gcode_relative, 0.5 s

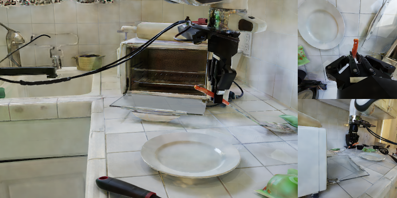R 683 -30 101, -3 6 -100, 33 94 4, 16. Camera 172 -631 330, 45 85 -29, 88 -47 0

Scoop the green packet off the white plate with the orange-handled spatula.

G91 G1 X33.0 Y-11.5 Z-0.6 A-0.2 B0.1 C-0.1 S0.2
